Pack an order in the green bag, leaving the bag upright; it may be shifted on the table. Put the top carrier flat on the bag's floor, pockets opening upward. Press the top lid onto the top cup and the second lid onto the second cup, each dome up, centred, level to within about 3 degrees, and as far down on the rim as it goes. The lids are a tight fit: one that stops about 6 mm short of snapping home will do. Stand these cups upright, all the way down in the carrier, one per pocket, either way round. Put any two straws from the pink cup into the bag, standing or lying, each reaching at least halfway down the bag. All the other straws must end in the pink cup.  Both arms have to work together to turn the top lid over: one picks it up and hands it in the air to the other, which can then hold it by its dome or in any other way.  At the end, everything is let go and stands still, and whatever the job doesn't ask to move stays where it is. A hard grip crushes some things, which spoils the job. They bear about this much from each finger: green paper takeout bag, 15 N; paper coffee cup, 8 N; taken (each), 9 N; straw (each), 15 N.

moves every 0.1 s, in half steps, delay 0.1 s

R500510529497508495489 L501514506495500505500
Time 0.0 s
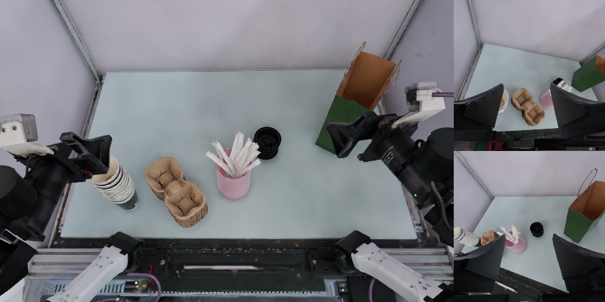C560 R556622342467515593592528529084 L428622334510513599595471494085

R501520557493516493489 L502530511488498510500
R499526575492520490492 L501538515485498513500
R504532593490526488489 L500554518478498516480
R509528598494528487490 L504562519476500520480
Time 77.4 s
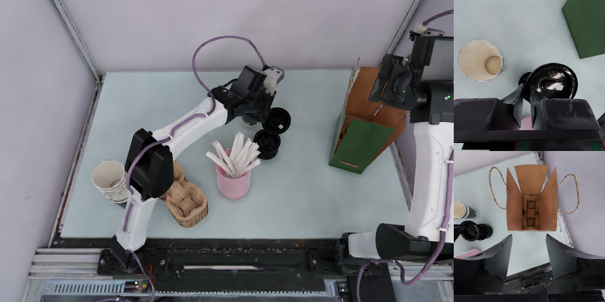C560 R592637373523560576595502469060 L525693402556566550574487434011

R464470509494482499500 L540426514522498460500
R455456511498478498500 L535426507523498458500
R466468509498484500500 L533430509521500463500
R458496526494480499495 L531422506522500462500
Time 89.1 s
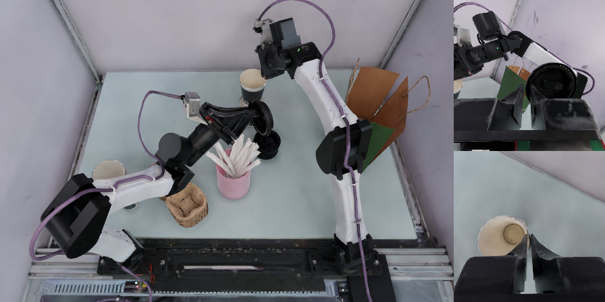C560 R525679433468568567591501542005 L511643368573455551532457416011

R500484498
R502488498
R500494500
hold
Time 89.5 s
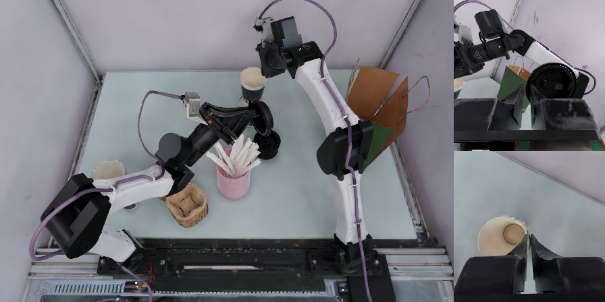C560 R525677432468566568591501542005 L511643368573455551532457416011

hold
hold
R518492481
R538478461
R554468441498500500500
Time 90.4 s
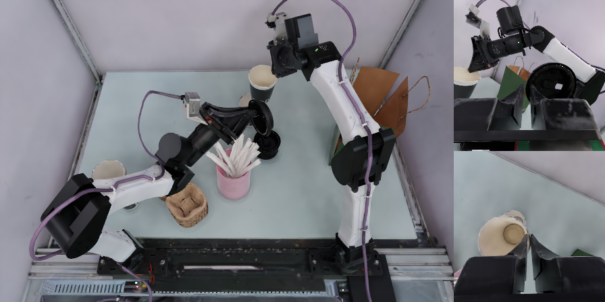C560 R532668423469564570592500540005 L511643368573455551532457416011

R538514450493496496500
R536508450496496499500
R538516442494496499500
R547528428492496498500
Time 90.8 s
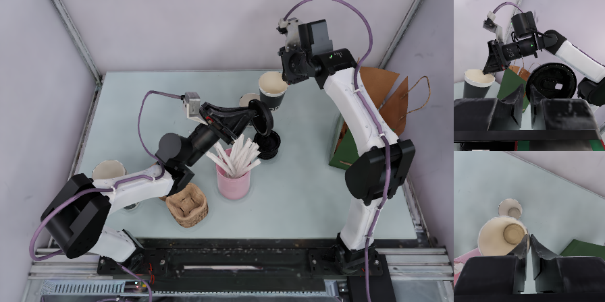C560 R539666414470565570592499540005 L511643368573455551532457416011

R537522448494496499500
R536520450
R535526448498494502500
R544544433492494498500
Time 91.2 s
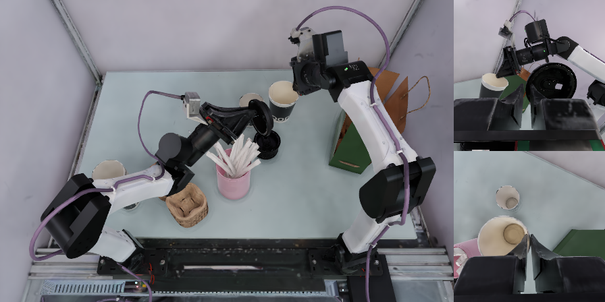C560 R545666405471565570592499539005 L511643368573455551532457416011

R534538450492496498500
R532532451496494499500
R532540449496494501500
R544560433490494500500
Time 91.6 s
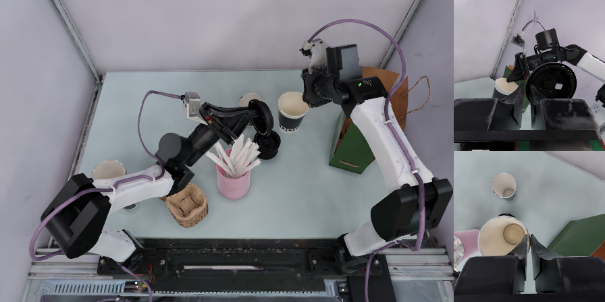C560 R552668396472565570592499539005 L511643368573455551532457416011

R534546452492496500500
R531542455494494501500
R528550452494494501500
R539568436490494500500
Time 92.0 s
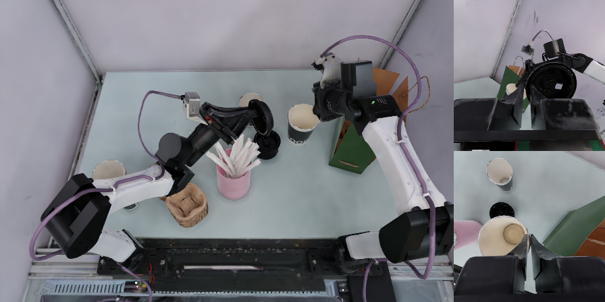C560 R558671387472565570593499538005 L511643368573455551532457416011

R530556451490494500500
R527552454494494501500
R526560452494492501500
R535582438487494502500
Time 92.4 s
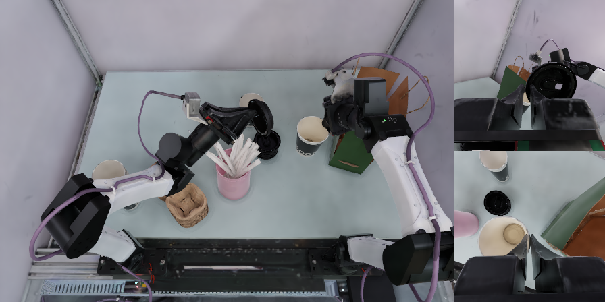C560 R564675379473565571593498537005 L511643368573455551532457416011

R525566454489494502500
R519560457491492502500
R513570454491490502500
R518586442489492504500
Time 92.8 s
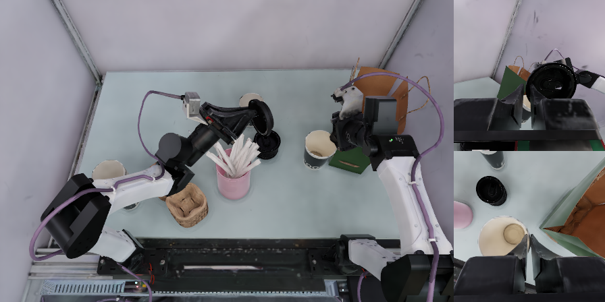C560 R570681371474566571593498536005 L511643368573455551532457416011

R514572452489494504500
R505560462493492505500
R500556471493492505500
R500562471491492504500
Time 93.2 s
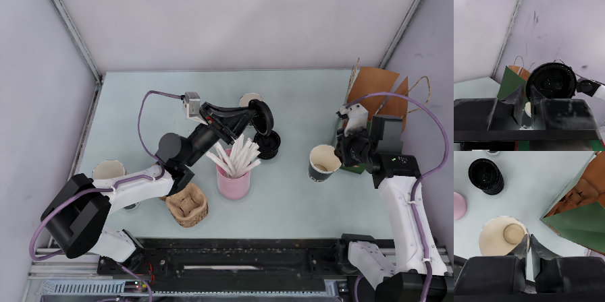C560 R573688363475566571594498535005 L511643368573455551532457416011

R500558471491494504500
R498548479491494504500
R498546481491494504500
R497544483491492504500
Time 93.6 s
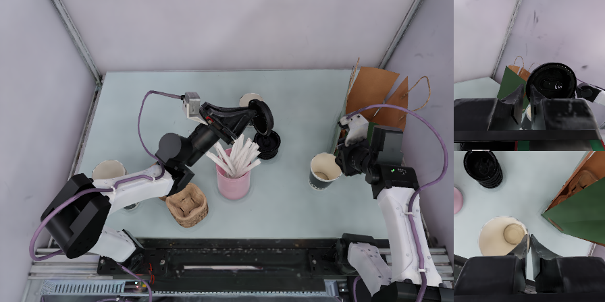C560 R574693360475566571594497535005 L511643368573455551532457416011

R497546483491494506500
R497544483491494506500
R495542483491494506500
R493538486491492506500
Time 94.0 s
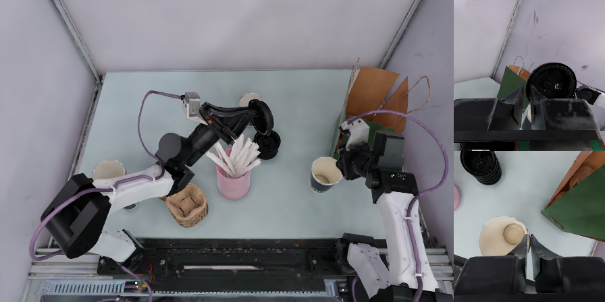C560 R575695358475565572594497535005 L511643368573455551532457416011

R492534488489492506500
R491532492489494506500
R491530492489494506500
R491532492489494506500
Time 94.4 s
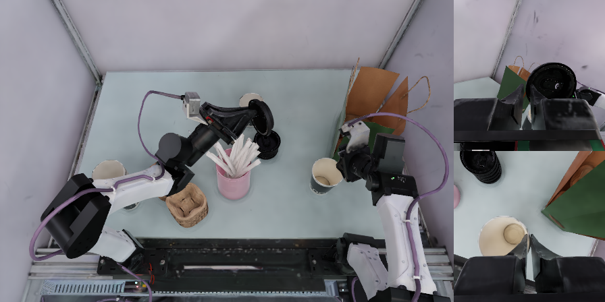C560 R576696357475565572593497535005 L511643368573455551532457416011

R491532492489494506500
R493528493489496504500
R495518495493496503500
R496512497
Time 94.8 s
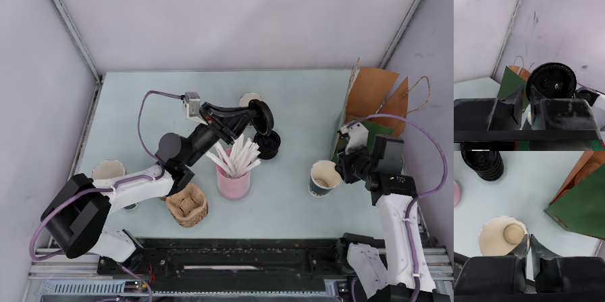C560 R575698357473566570593499537005 L511643368573455551532457416011

R498506498
hold
hold
hold
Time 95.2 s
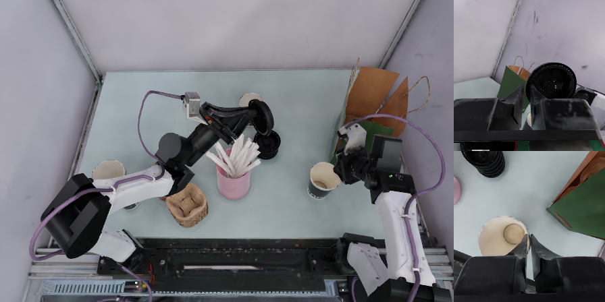C560 R574700356471568568592501538005 L511643368573455551532457416011

hold
R498512500
R496524497500502498500
R496526497
R498522500503502496500
R501514506505502495500
R501516506505502495500
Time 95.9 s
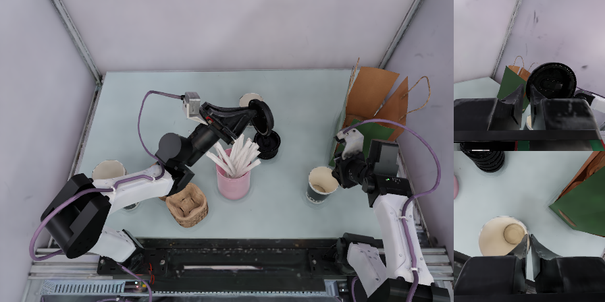C560 R574704355471568567592502539005 L511643368573455551532457416011

R501512506505502495500
R501512506505504495500
R503510507505504497500
R503512505503504496500
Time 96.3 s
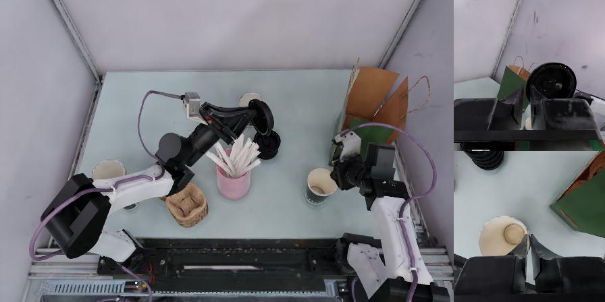C560 R574707355471568567592500539005 L511643368573455551532457416011

R503510505
R503504505
R503500505
R503500505502504498512
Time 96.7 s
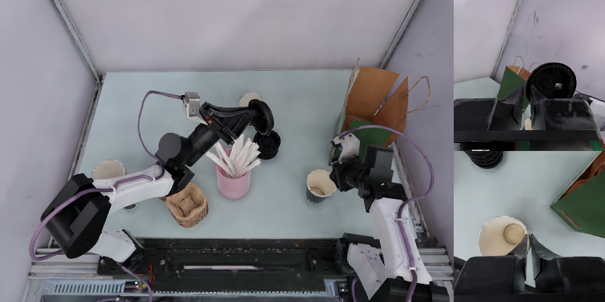C560 R574709355472568568592500539005 L511643368573455551532457416011

R503500505502504498512
R503500505500504498510
hold
hold
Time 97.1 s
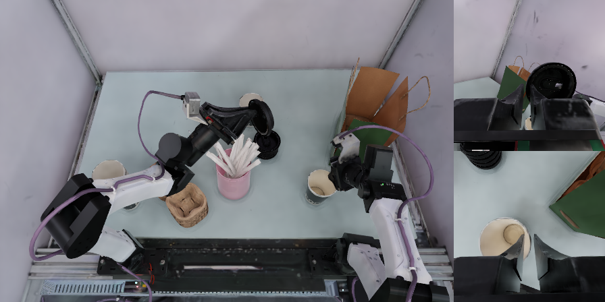C560 R574709356472568568592499539017 L511643368573455551532457416011

hold
hold
hold
hold
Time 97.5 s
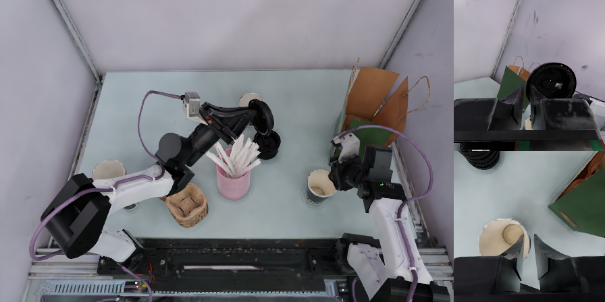C560 R574709356474568569593498537017 L511643368573455551532457416011

hold
R496454501499500506500
R491410504498502510500
R475384511497506524500
R459388512493510537500
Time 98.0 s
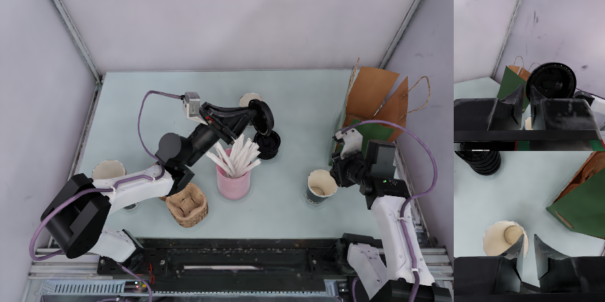C560 R574701358474566571593498536017 L511643368573455551532457416011

R442422503484512550512
R433438497479512557512
R431438499476512560509
R431428501478512561500
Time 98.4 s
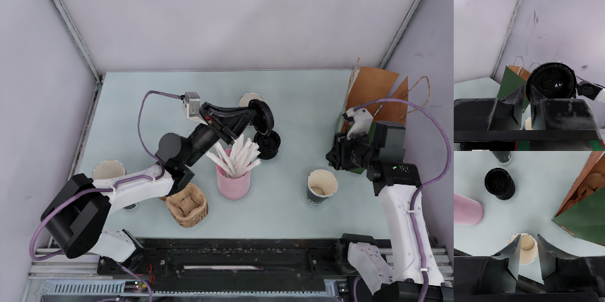C560 R568687362466561572594516530028 L511643368573455551532457416011

R431420501478512561512
R429418500478510559511
R431422497476510558508
R432426495472508558500
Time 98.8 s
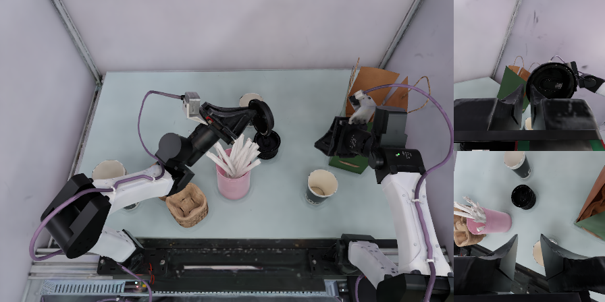C560 R560676364456556570588542522040 L511643368573455551532457416011

R434428493470508557511
R434428493470506557511
R436430493468506557509
R436430492468504557500
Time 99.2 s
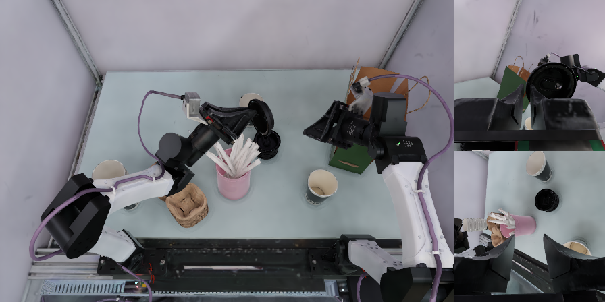C560 R551666366446551567575564512050 L511643368573455551532457416011

R438430492469504555511
R438432492469502555511
R440430494469502553508
R442428497471500553500
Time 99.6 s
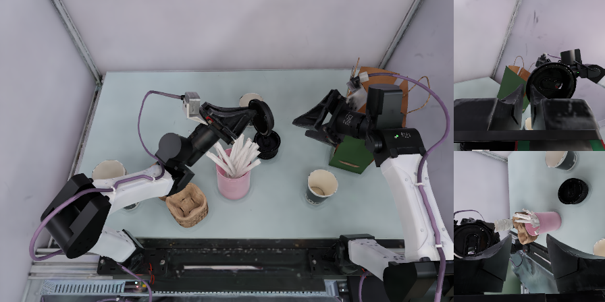C560 R542658365436546562558582498061 L511643368573455551532457416011

R445428497470500551511
R448428496470498551511
R448428494468496549508
R451428492468494549500
